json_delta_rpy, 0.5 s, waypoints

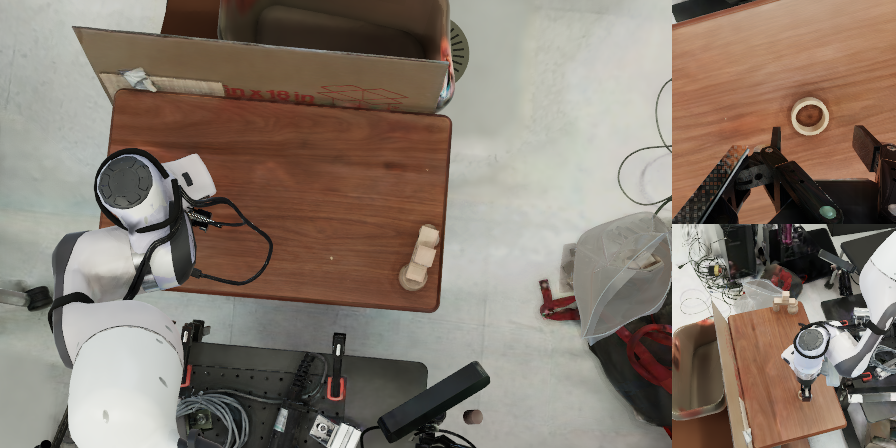R 540 175 64, 0 0 -100, 18 98 0, 65. Camera 420 -106 1411, 10 1 -99, 13 -99 0

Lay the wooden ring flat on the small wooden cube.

{"arm": {"position": {"x": -0.5, "y": -0.3, "z": -42.1}}}
